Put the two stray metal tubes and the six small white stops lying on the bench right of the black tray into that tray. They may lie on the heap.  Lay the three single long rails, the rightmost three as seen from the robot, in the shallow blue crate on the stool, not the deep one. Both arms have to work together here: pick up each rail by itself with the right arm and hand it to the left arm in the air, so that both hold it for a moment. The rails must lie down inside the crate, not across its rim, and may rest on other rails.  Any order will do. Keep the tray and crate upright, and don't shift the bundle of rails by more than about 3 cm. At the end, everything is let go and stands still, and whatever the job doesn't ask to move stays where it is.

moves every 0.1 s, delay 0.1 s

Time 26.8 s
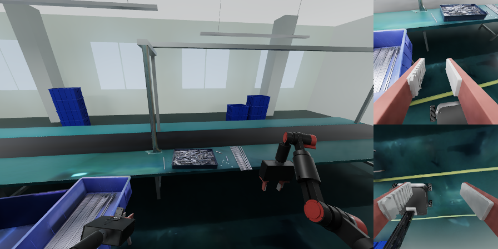C521 R611638383499600500600501501071e600592320 L436646352508561579600499491030e420642238 E500521

B516489507
B516489508
B516489508
B516489508
B516489508
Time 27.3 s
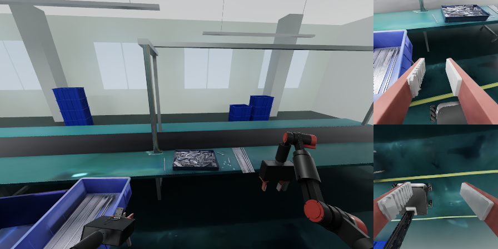C521 R610639378499600500600501500071e598593315 L434647349508561578599499490030e416643235 E500521

B516489508
B516489508
B516489508
B516489508
B516489508
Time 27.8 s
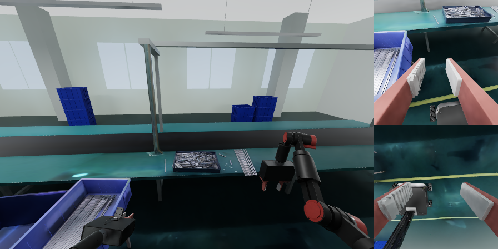C521 R608642376499600500600501500071e597596314 L433649348509561578599499490030e415645233 E500521

B516489507
B516489507
B516489508
B515489508
B515489508
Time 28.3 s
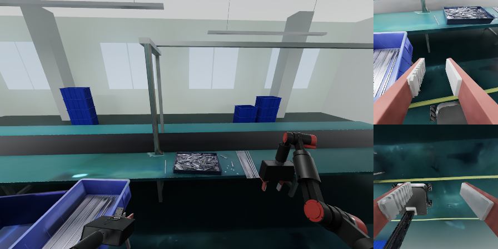C521 R606638376499600500600501500071e595592314 L431646348508561578599499490030e413642233 E500521

B515489508
B516489508
B516489508
B516489508
B516489508
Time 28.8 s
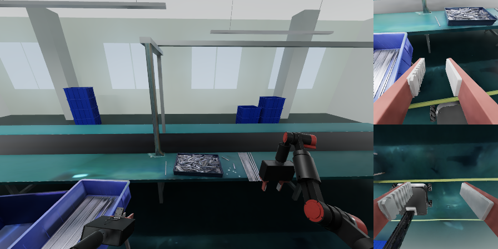C521 R611639375499600500600501499071e599593313 L435646348509561578599499489030e417642233 E500521

B516489508
B516489508
B516489508
B516489508
B516489507
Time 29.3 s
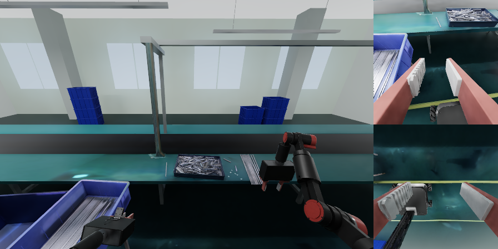C521 R614636373499600500600501500071e602590311 L438644345509561578599499490030e420640230 E500521

B516489507
B516489508
B516489508
B515489508
B515489508
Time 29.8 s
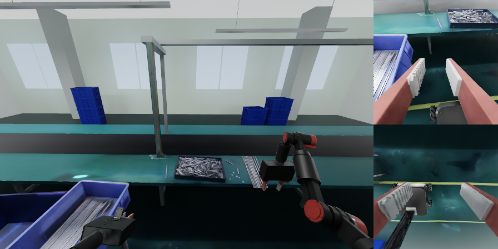C521 R610640379499600500600501500071e598594317 L434647351508561578599499490030e417643236 E500521

B515489508
B516489508
B516489508
B516489508
B516489508
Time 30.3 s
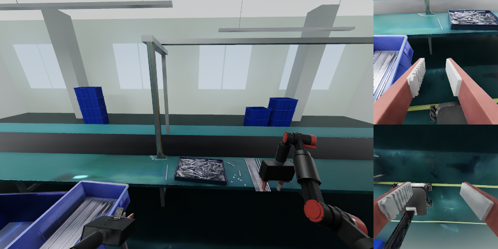C521 R611639377499600500600501499071e599593315 L435647350509561578599499489030e417643235 E500521

B516489508
B516489508
B516489508
B516489508
B516489508
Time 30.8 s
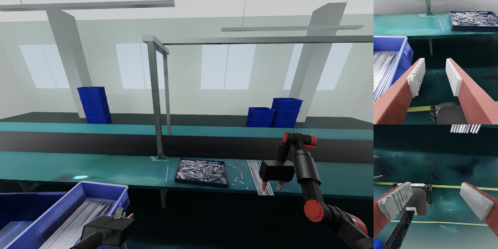C521 R611638378499600500600501500071e600592316 L436646349508561578600499490030e419642234 E500521

B516489508
B515489508
B515489508
B515489508
B516489508
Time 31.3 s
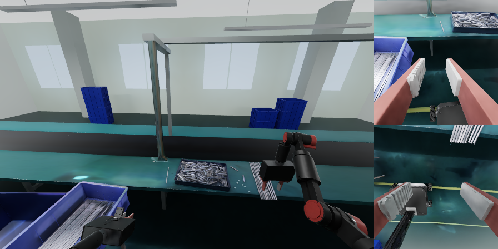C522 R612640376499600500600501501071e601594314 L437648346507561579600499491030e420644231 E500521

B516489508
B516489508
B516489507
B516489508
B516489508
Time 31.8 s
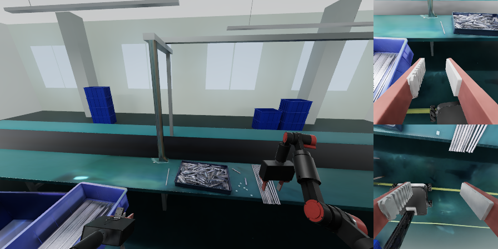C521 R611641381499600500600501500071e599595318 L435649352508561578599499490030e418645237 E500521

B516489508
B515489508
B515489508
B515489508
B516489508
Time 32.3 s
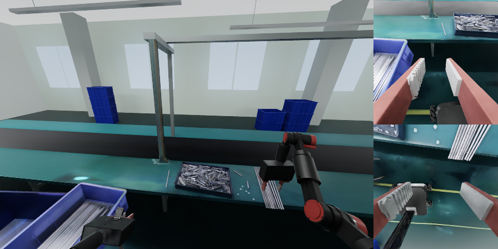C521 R609638375499600500600501501071e598592313 L434645346508561578600499490030e417641231 E500521

B516489508
B516489508
B516489508
B516489508
B515489508
